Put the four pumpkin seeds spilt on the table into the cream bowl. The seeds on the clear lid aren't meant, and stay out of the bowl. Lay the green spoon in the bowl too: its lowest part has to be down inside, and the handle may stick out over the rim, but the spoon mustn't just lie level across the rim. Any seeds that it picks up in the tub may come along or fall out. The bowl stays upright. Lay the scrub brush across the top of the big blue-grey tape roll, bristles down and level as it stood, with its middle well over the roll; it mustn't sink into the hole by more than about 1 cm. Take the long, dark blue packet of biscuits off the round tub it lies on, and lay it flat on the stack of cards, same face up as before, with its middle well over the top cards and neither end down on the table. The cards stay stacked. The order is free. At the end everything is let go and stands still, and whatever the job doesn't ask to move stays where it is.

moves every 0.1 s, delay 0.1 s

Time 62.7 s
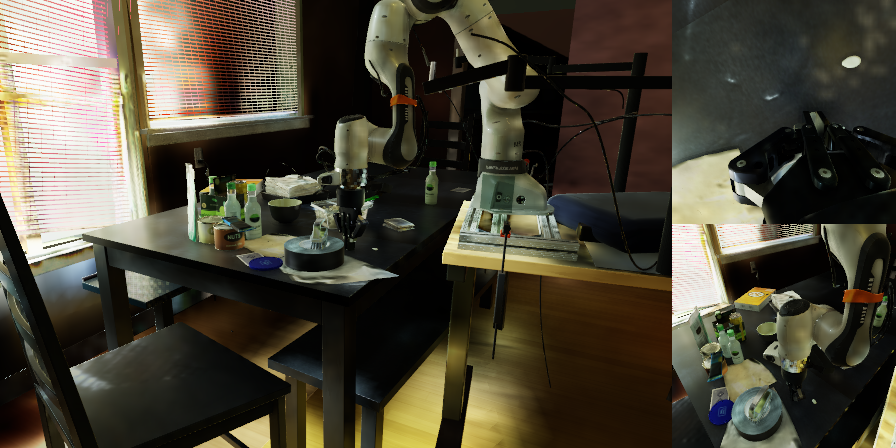C516 R509605559500600500557500418010e557442582

R503499501
hold
hold
hold
hold
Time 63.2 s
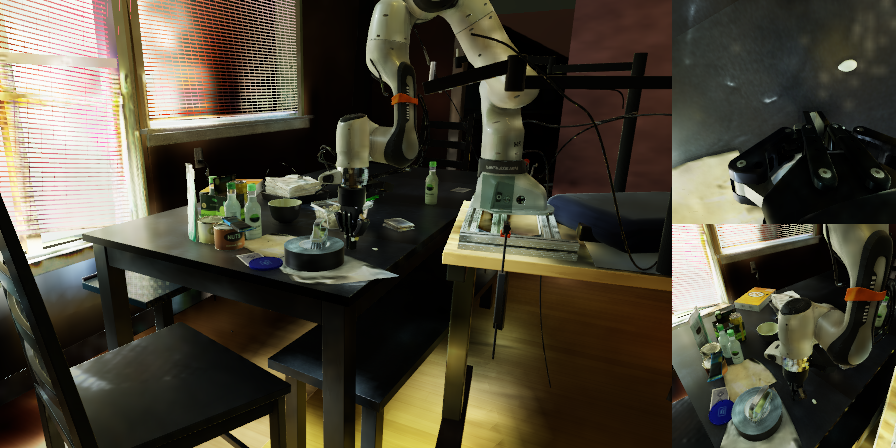C516 R510605559500600500557500418010e558441582

hold
R499493500
R499485500
R492468511500503500491
R486453522501505500491
R475450541501510500491
R467451554501513500491
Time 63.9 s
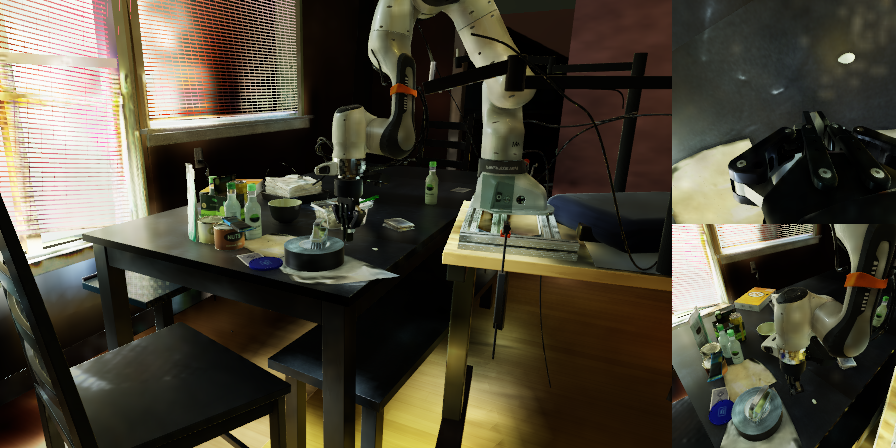C516 R507597562500600500554500416010e562437586

R462461563500517500491
R457471564499519499491
R452481563498522499491
R449487561498523499491
R446493560498524499491
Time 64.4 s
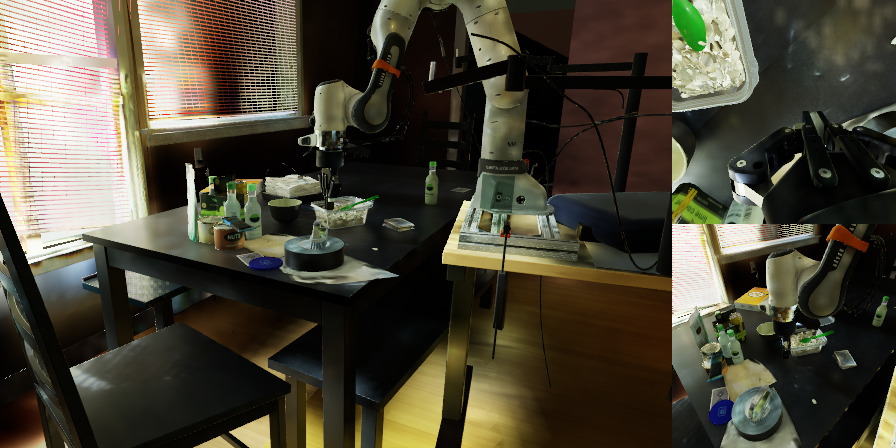C516 R494582588500600502532502405010e570431595

R444499560498524499491
R441505561497524499491
R440510562497525499491
R439515562497524499491
R438519562497523500491
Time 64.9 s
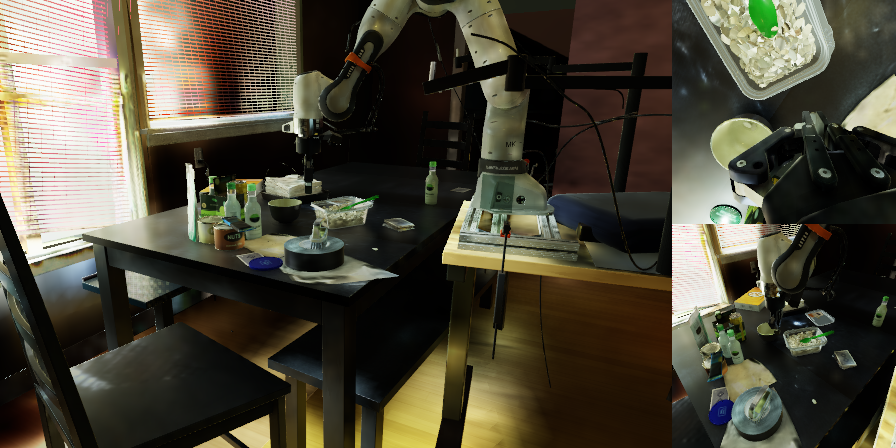C516 R477576613500600502503502400010e567435602

R443524555498518500491
R448527548498515499491
R459528531498511499491
R468526518498507499491
R477523506498505500491
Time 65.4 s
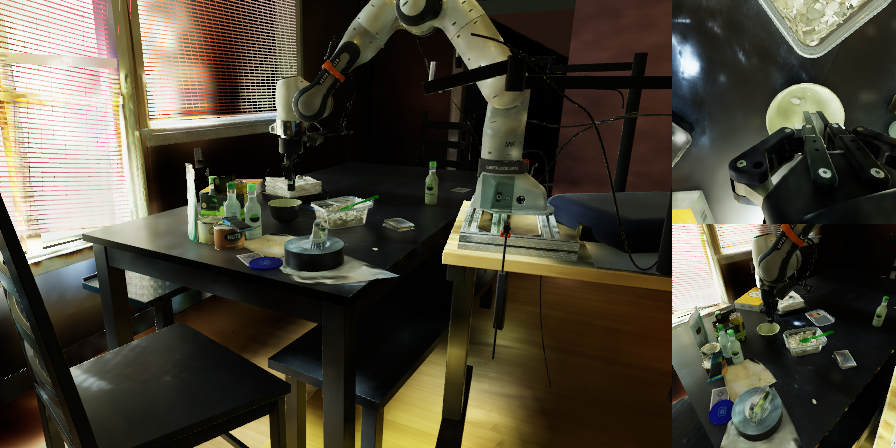C516 R463580634500600502484502401010e558446609

R483519501498504500491
R487514499498503500491
R489511498
R491510498
R492510497
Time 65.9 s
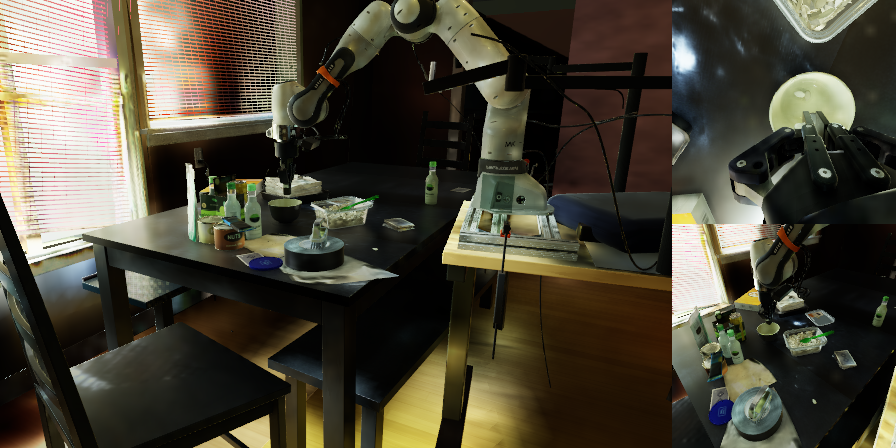C516 R459583635500600501482501402010e555451610

R492510497
R493509498
R494507498
R496504499
R498501500
